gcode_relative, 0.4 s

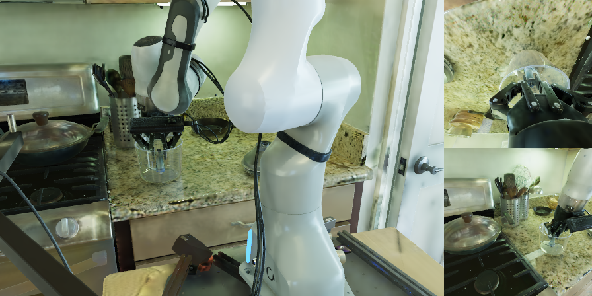R 476 182 66, 28 -4 -96, 15 99 0, 28. Camera -550 274 475, 90 -25 -36, -27 -96 -1

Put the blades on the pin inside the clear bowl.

G91 G1 X-1.1 Y-0.3 Z-0.5 A0.1 B0.1 C0.1 S45.9
